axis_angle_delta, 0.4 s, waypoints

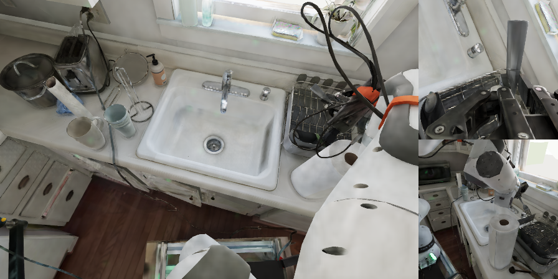R 461 -345 339, 81 16 -56, 54 -57 62, 14. Camera 103 36 809, 45 -3 -89, -4 -100 1

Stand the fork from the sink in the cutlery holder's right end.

position: -1.8 -11.2 3.3; rotation: 0.91 -0.23 -0.35 31.3; gripper: 0.0
